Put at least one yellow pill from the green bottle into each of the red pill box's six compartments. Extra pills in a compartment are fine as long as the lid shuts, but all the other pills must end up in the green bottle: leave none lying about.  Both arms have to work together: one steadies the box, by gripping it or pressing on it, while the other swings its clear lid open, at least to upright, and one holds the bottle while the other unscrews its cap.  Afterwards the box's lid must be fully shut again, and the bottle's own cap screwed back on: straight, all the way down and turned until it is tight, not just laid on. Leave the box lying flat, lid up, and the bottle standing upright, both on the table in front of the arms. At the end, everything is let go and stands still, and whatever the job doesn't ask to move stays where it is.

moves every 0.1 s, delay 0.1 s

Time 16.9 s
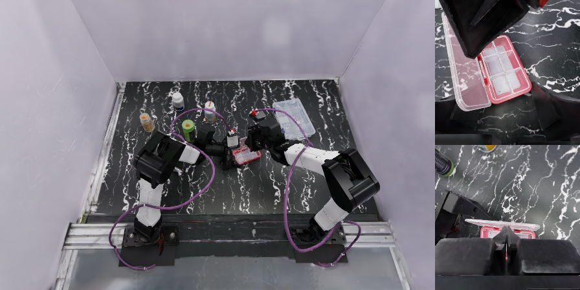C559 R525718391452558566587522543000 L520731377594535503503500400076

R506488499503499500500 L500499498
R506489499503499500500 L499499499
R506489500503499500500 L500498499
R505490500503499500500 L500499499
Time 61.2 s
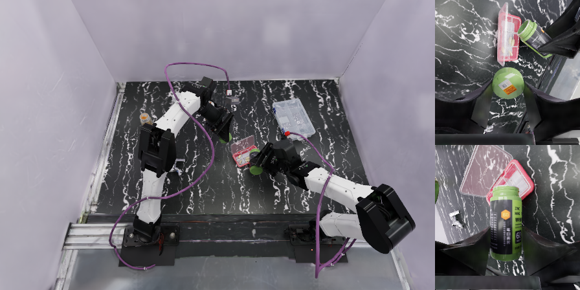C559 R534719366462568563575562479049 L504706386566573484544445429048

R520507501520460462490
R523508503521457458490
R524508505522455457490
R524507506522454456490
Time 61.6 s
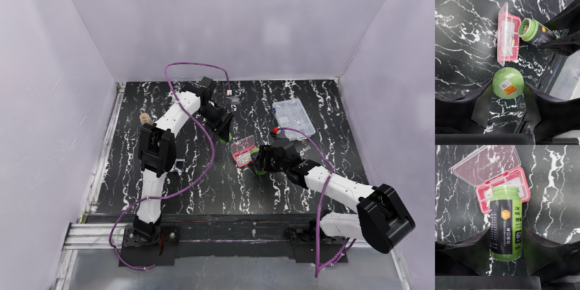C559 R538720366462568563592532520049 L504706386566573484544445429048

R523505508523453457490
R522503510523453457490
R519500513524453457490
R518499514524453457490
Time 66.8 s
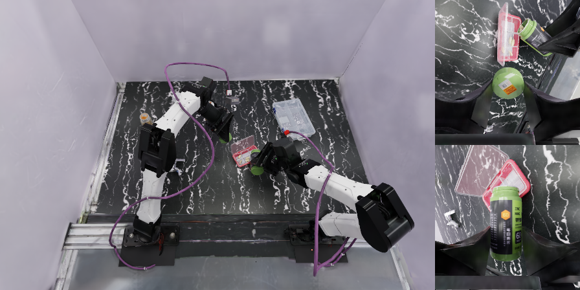C559 R535719366464570561577559477049 L504706386566573484544445429048

R495498500498503502490
R496498500
R496498500
R497499500
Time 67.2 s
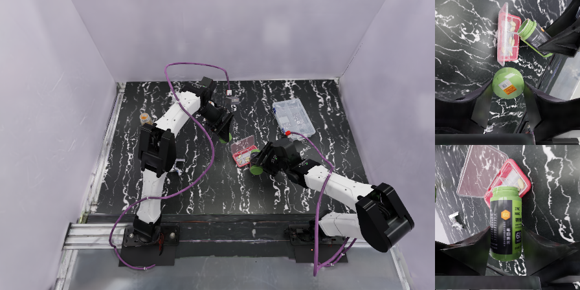C559 R534719365464570561575561474049 L504706386566573484544445429048

R498499500
hold
hold
R501502500
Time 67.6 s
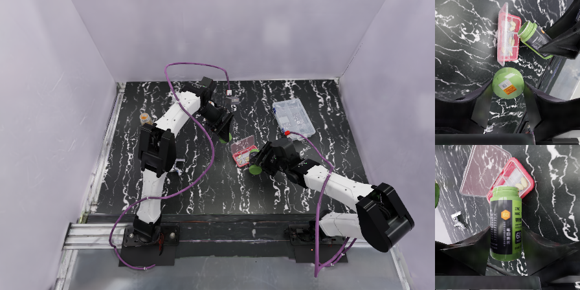C559 R533718366463570561574562473049 L504706386566573484544445429048

R501503499
R501502499
hold
hold
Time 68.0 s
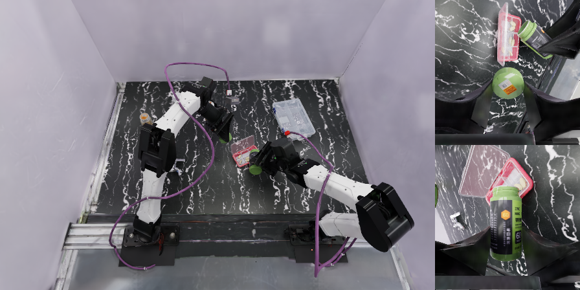C559 R534719365464571561574561473049 L504706386566573484544445429048

hold
hold
R502500501504493495490
R504500501507487489490
R507501505514475479490
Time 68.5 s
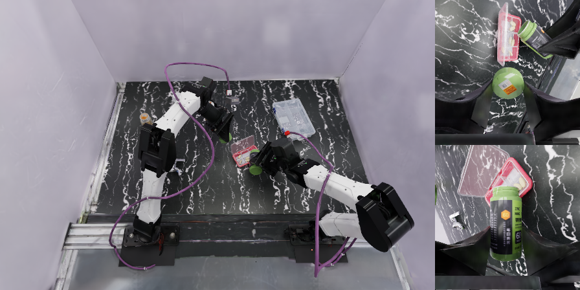C559 R534719365464571561576560474049 L504706386566573484544445429048

R510501509519466471490
R513504515523459465490
R515505518525455461490
R516504520527453460490
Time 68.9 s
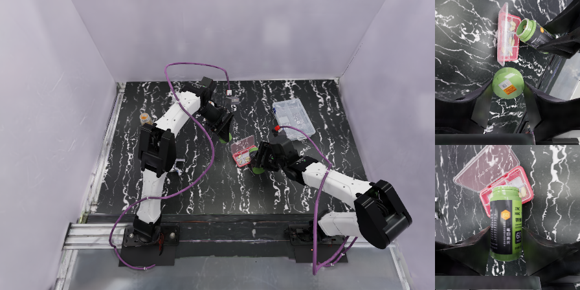C559 R535719367464570561589545501049 L504706386566573484544445429048

R516501523528452460490
R516498522529452461490
R514495522529451461490
R513493521529451461490
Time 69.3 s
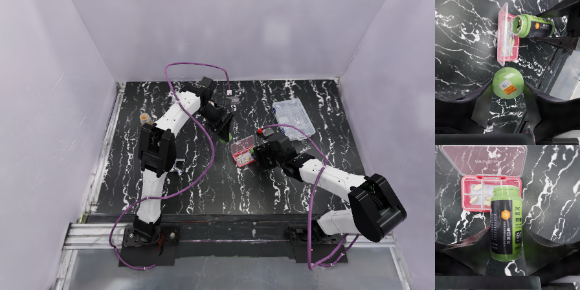C559 R540722371465572560586499551049 L504706386566573484544445429048

R512493520528451460490
R510492519527453460490
R508491519527454461490
R506491516522463469490
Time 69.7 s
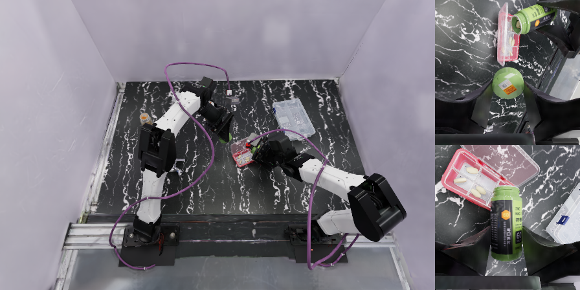C559 R544720375464571561549458577049 L504706386566573484544445429048

R503492513517472477490
R502496508511482486490
R501498505507489492490
R501499504505494497490
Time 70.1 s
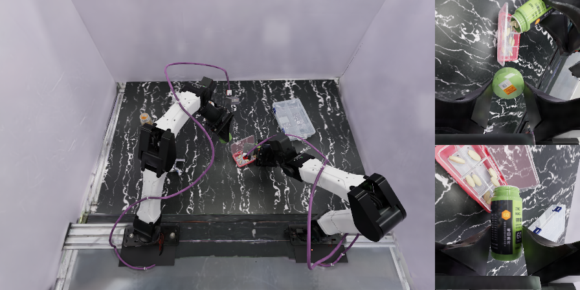C559 R545718378464570561516440578049 L504706386566573484544445429048

R501500503503496499490
R501500502502498500490
hold
hold
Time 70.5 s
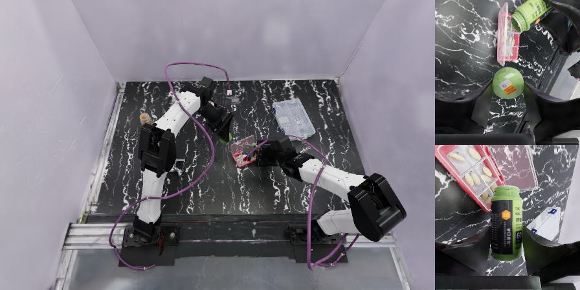C559 R544718379464570562512438577049 L504706386566573484544445429048

R501502500
R501503499
R501504498
R501503498
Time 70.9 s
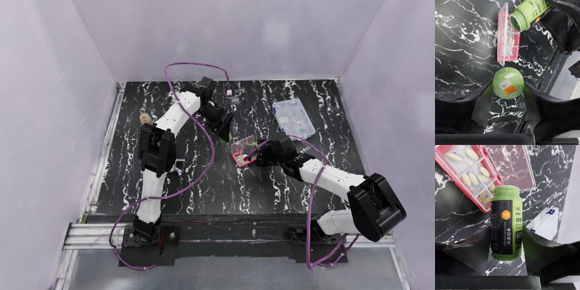C559 R545718380463569562512437577049 L504706386566573484544445429048

R500501499
R500500499
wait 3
R500498499500500501490
R500496499499501503490
R500494498496503509490 L500499499
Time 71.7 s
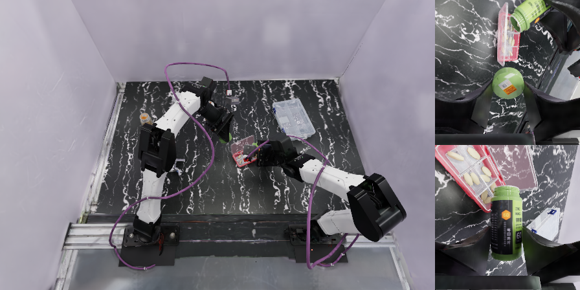C559 R545718379463569562512437577049 L504706386566573484544445429048

R500491498493506515490 L499498498499498500490
R500488496488509525490 L498489493496493500490
R497487493484512533490 L497481487494487500490
R493487491481513539490 L496462478490477500490
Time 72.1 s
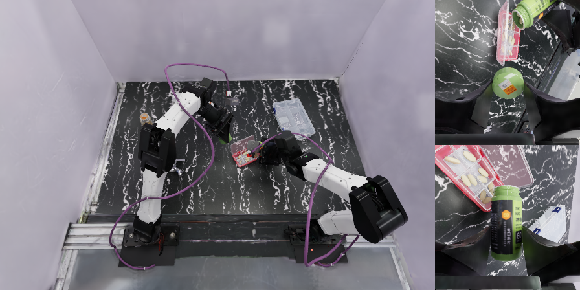C559 R546718379459568561521442579049 L504707386566573483545444431048

R488488488479513543490 L495442473490469499490
R482485484479510544490 L495427471488462499490
R477480481481508544490 L494425469486458499490
R468465475486500541490 L494430469483455500490
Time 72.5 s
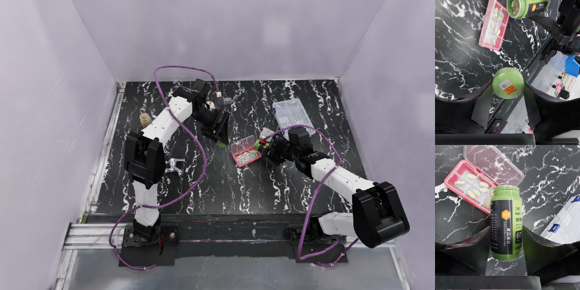C559 R546715377443560556552473581049 L502693375569572492562436455048

R461453471491494539490 L492438468480453501490
R454438463498485535490 L492441468478452502490
R450431457502480532490 L492442466477452502490
R448427452505475529490 L493451467477455502490
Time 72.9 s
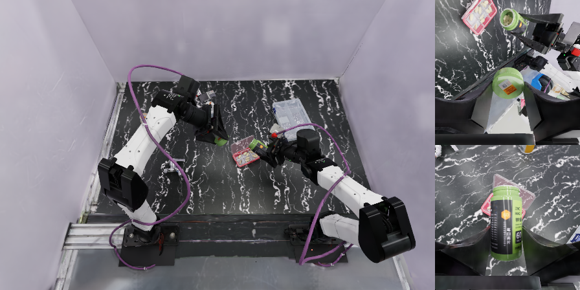C559 R538703370424540551555497584049 L499673365569572509573431494048

R446428448507472527490 L495458470478458503490
R453437452506474524490 L500473479484466503490
R459442457505477521490 L505485485488473503490
R470455468504483516490 L507499493493481502490
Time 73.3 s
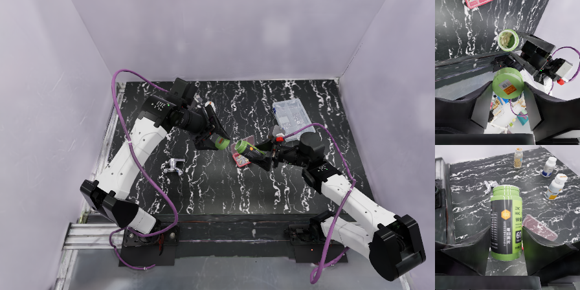C559 R524684358407516533533500594049 L500661355563576517569435531048

R478465476503488512490 L507505499497487502490
R487475486502493508490 L504507503499491501490
R492481492501496506490 L502503506502494501490
R495486495501497504490 L501498508504496500490
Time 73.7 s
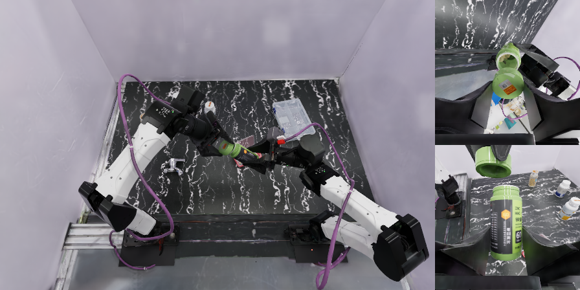C559 R518677352403506523523501597049 L502663352559579517567440544048

R496488496501498503490 L500495507505497499490
R496490496501498503490 L500495506505498499490
R497490496 L500495506505498499490
R497491497 L500496506505498499490
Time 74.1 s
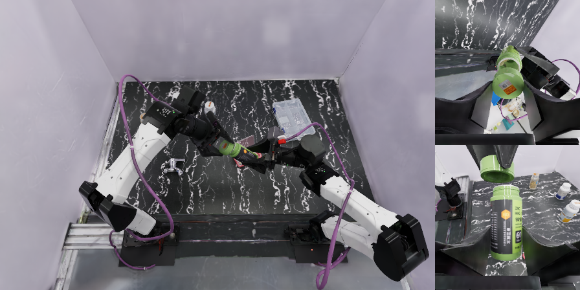C559 R517675351402504522522501598049 L502663352559579518567440545048

R498493498 L500496505505498500490
R499495499 L500497503504499500490
R499496500 L500498501
R499496500
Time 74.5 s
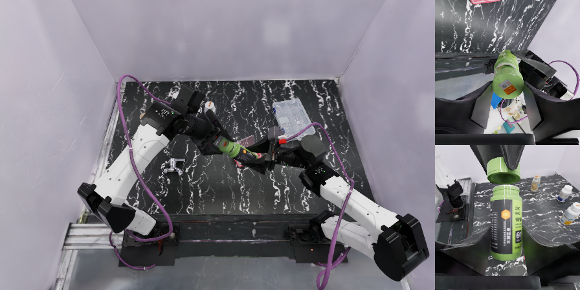C559 R517674350402502520520501598049 L502662353559578522566438543048

R500497500
R500497501
hold
hold
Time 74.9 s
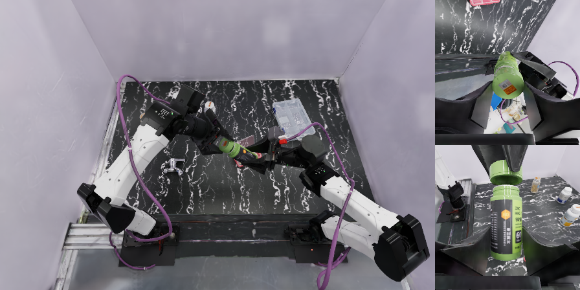C559 R516673350402502520520501598049 L502662354559578523566438543048

hold
R501502501
R500502501
R500502501
R500502501
R501502501
R500502501 L501502500
R500502501 L502504499
R500502501 L506507499
R500502501 L508509499
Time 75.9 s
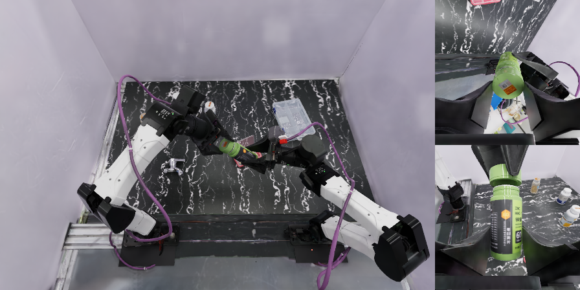C559 R516673350402501520520500598049 L503663353558578522566439543048

R500502500 L510507501
L510507500502500499490
L507504500507505498490
L505502500512509497490
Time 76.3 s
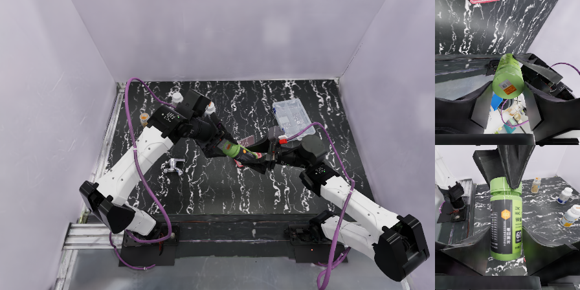C559 R516673350402502520520501598049 L505666353558578522566439543048

L504499501520517495490
L504498501526523494490
L504497501531528494490
L504496500533531494490
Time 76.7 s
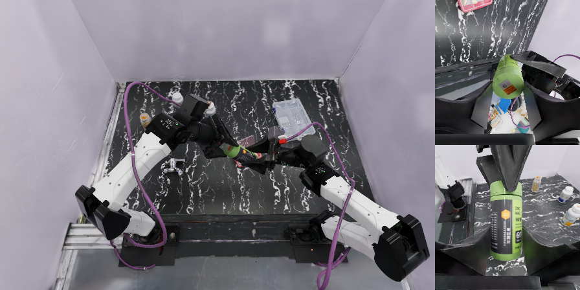C559 R516673350402502520520501598049 L506667353563573526567432528048

L504496500535533494490
L504496499535533494490
L504497499536534494490
L504497499536534494490
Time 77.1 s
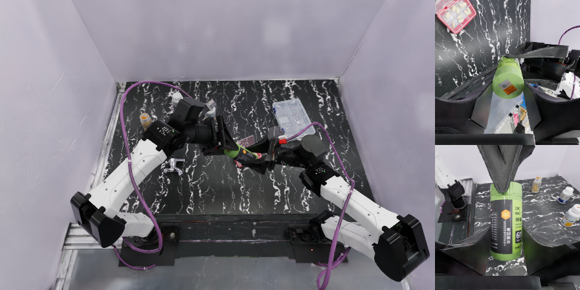C559 R516673350402502519519501598049 L507666352576560527564425484048

L504496499536534493490
L504496498536534493490
L504496497537534493490
L504497496537535493490
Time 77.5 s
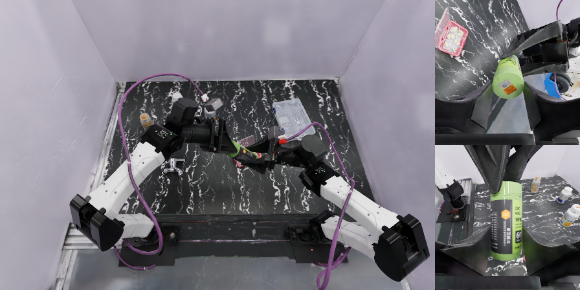C559 R516673350402502520520500598049 L507666353586548521550433446048

L504497496537535493490
L504497496537535492490
L504499496537535492490
R501503499 L503501496536536492490
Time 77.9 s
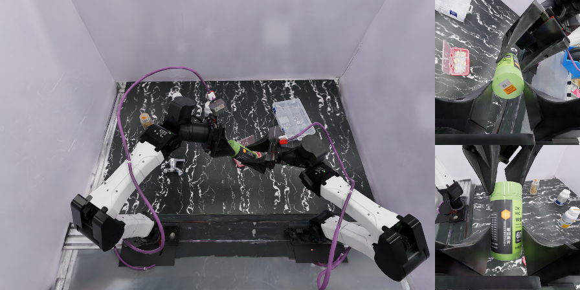C559 R516672350402501520520498598049 L507665352592538509527453416048

R501504499497500499490 L503501496536536492490
R501504499497500499490 L503501496536536493490
R501503499 L502500496531531494490
R500502498497499499490 L501500494529528494490
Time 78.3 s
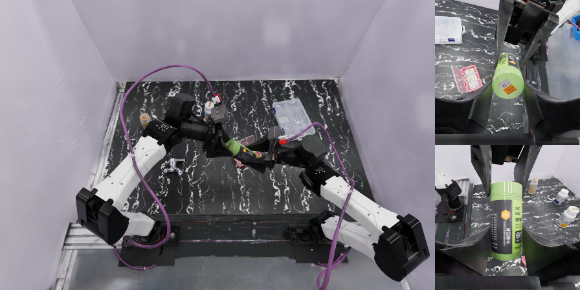C559 R516673351402501522522497598049 L508665353594532494500479402048

R500502495496497500490 L500499492523523493490
R499501495496497500490 L501498492517518494490
R499501495496497500490 L501497492513515494490
R499501494496497500490 L501496493510512494490
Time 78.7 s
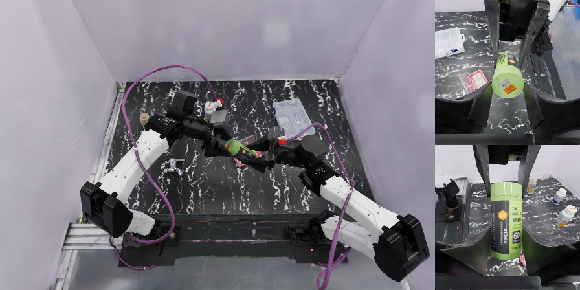C559 R517673351403502522522497597049 L507665353593533486488494401049

R499501495496497500490 L501496494508511495490
R499500496496498500490 L502495495508510495490
R499500496497498500490 L503495495508510495490
R499500497 L502495496508508494490
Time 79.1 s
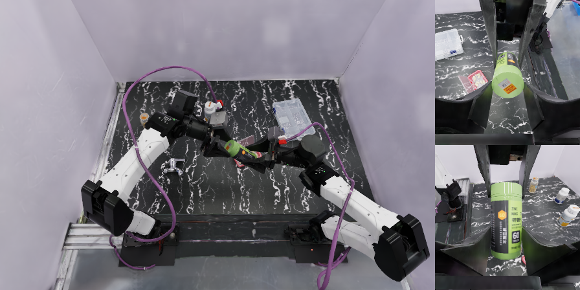C559 R516673351402502521521499598049 L507666352593533483484495401049

R500499498 L503494497508507494490
L503493498507506495490
L503493499506504495490
L504493499505503496490
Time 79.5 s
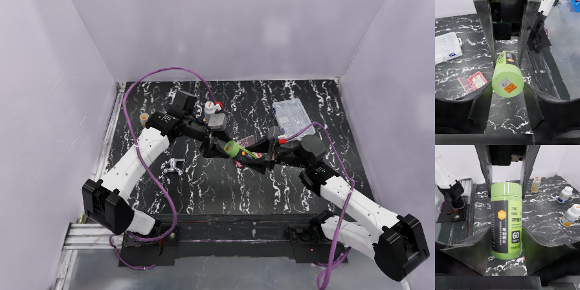C559 R516673350402502520520501598049 L507666352593532480480498402049

L504494500504502497490
L504494500503502497490
L504495500503501498490
R500501501500501500532 L504495501503501498490
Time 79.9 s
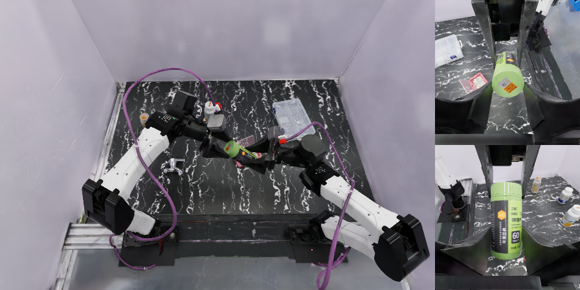C559 R516673350402502519519501598049 L507666352593532480479500402049

R500501501500501500532 L503495501502501498490
R500501501500501500529 L503496500
R501500506505503499500 L495504505494494505490
R501499507507503499500 L491509507491491508490
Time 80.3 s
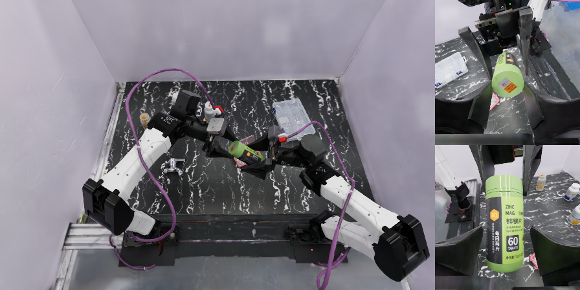C559 R516673348402503517517507598079 L510662349593525473470512405049

R501499508507503499500 L491510507491491508490
R501498507507503500500 L491511506491491508490
R504498505506503500500 L493511504492493508490
R507498503504502500500 L496509501494495506490
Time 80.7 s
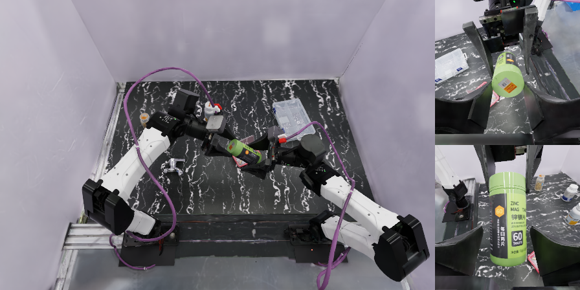C559 R516674349402503518518504598079 L509663351593527476473508404049

R516499501503502500500 L496505501496497504490
R525500500501501499500 L495501502498498502490
R530509508499503492500 L488502510499496504490
R529520514496503486500 L482504518499494507490
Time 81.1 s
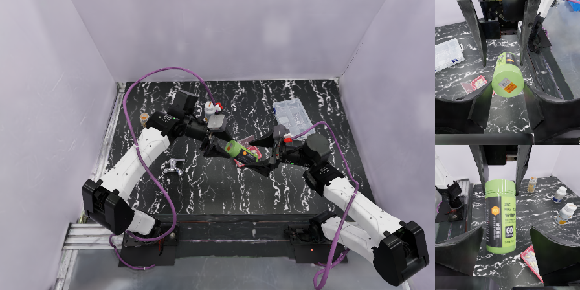C559 R521672352403502523523499597079 L507665351593531479478501403049

R519533528493503475500 L471516533499489513490
R512542540492503467500 L464530543497486519490
R508554544491500459460 L457545553495482526490
R510567543490498453460 L454553557493480530490
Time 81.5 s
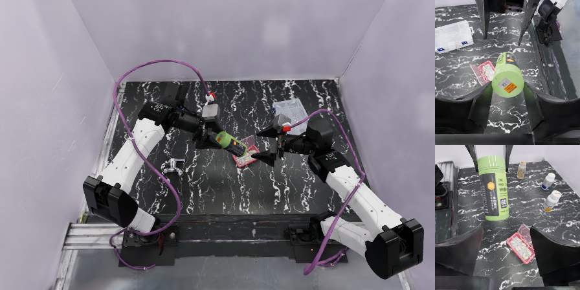C559 R526674363406521528528494596074 L498666362591541492492498400049

R514572531489492450460 L452555559494480532490
R515565520491486451460 L450555559494479533490
R517559512491480453463 L448554561494478533490
R521556505489477455481 L447553561494477533490
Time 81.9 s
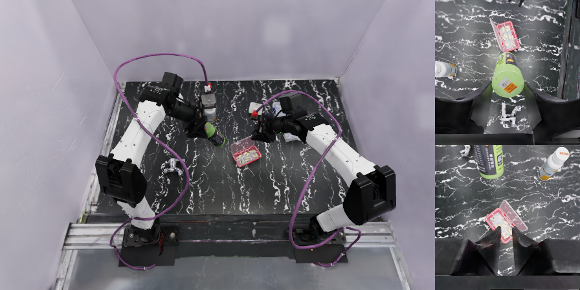C559 R527691380424562522521490597009 L485681381575566507516491402049

R521548498488477461500 L449552558494478532490
R521539492488478467500 L451550554494478530490
R519527485490483477500 L460545542495483525490
R515516483491487484500 L468539532496486520490
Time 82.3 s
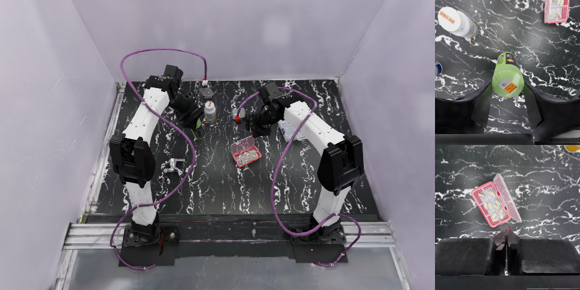C559 R530704386449586505499494600000 L471695399550585516539494408049

R510509483493492491500 L479532518498491513490
R505505485494495495500 L487526510499495508490
R502505486494497497500 L494521507501498504490
R500505487495498498500 L497523505
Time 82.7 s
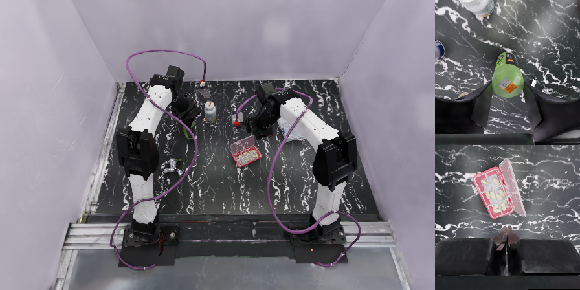C559 R533706385457590499491496600000 L465703404536592517549497413049

R499504488495499498500 L499521505
R499504489495499499500 L499518505
R499504490495499499500 L500514505
R500503493496500499500 L500514505
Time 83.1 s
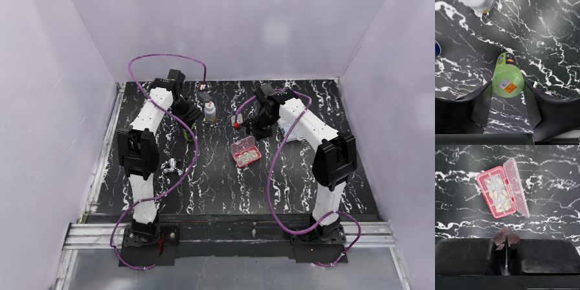C559 R533706384458591497489498599000 L464707404535592517550497413049

R499502496 L500512504
R498500498 L500510504
R498498500 L500509503
R499498500 L499509502
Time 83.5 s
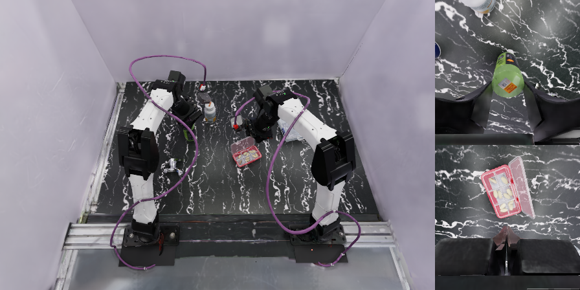C559 R533707382460591494489502599000 L464709405535592518550498413049

R499499500 L499508502
L499507502
L499506502500501501539
L500504502500501501539
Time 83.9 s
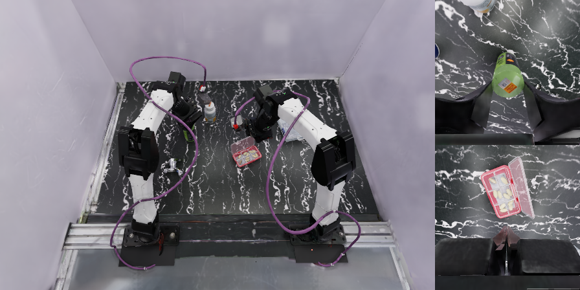C559 R533707382460591494489501599000 L464710405535592518550498413049

L500502501500501501536
L500503501
L500503500
L501503500
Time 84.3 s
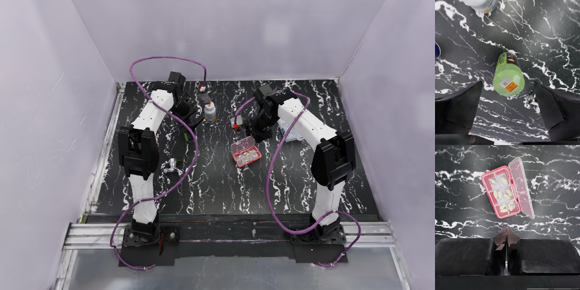C559 R533707382459591494489502599000 L464710405534592518550499413086

L501502500
L501502500
hold
hold
